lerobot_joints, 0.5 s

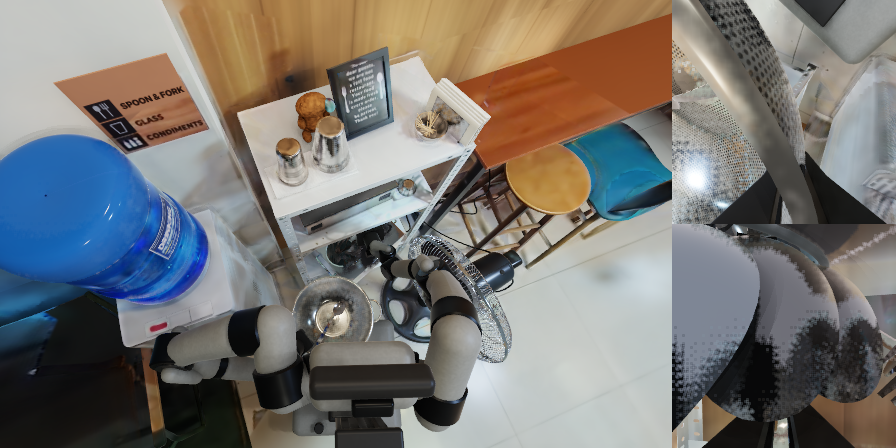R joints -42 7 -118 -42 -81 45 -20, 515 -74 -524, 89 21 -41, -23 97 0, 7. L joints -19 69 -109 -116 -77 43 -16, 97 154 -544, 35 -20 -91, -54 75 -38, 11. Camera 36 56 680, 36 -2 -93, -3 -100 1
{"right_j1.pos": -42.1, "right_j2.pos": 7.2, "right_j3.pos": -117.6, "right_j4.pos": -42.2, "right_j5.pos": -80.5, "right_j6.pos": 45.3, "right_j7.pos": -20.1, "right_grip.pos": 8, "left_j1.pos": -19.3, "left_j2.pos": 69.1, "left_j3.pos": -109.4, "left_j4.pos": -115.7, "left_j5.pos": -77.1, "left_j6.pos": 42.8, "left_j7.pos": -16.2, "left_grip.pos": 12}

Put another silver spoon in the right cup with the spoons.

{"right_j1.pos": -42.1, "right_j2.pos": 7.1, "right_j3.pos": -117.5, "right_j4.pos": -42.1, "right_j5.pos": -80.5, "right_j6.pos": 45.3, "right_j7.pos": -19.9, "right_grip.pos": 24, "left_j1.pos": -19.3, "left_j2.pos": 69.1, "left_j3.pos": -109.4, "left_j4.pos": -115.7, "left_j5.pos": -77.1, "left_j6.pos": 42.8, "left_j7.pos": -16.2, "left_grip.pos": 0}
